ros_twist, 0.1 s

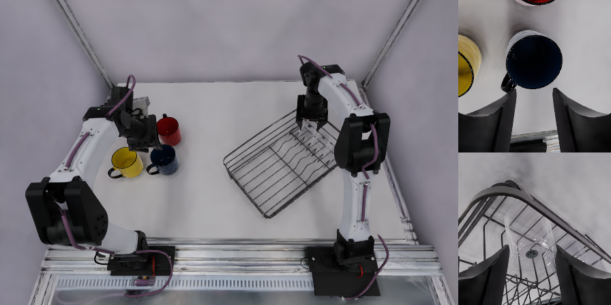R 444 -257 92, 16 -15 -98, -18 -98 12, 52. L 321 283 154, 39 -16 -91, 6 -98 19, 41. Camera -113 13 858, 50 3 -86, 1 -100 -3

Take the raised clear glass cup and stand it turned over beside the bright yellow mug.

right_twist: {linear: {x: 0.010, y: 0.003, z: 0.154}, angular: {x: 0.13, y: -0.15, z: 0.00}}
right_gripper: {position: 0.011}
left_twist: {linear: {x: -0.035, y: -0.077, z: 0.049}, angular: {x: -0.65, y: -0.07, z: 0.04}}
left_gripper: {position: 0.046}
